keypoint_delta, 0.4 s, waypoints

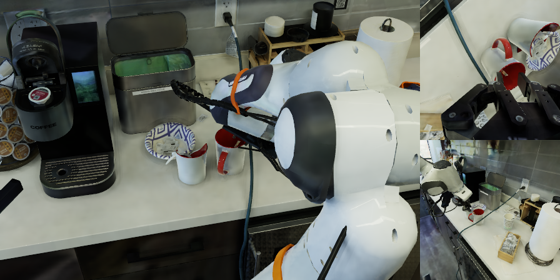R 82 796 909, -25 89 38, -85 -39 35, 31. Camera 974, 0 66 75, 100 0 0

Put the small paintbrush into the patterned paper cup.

R491542526507502496499500499
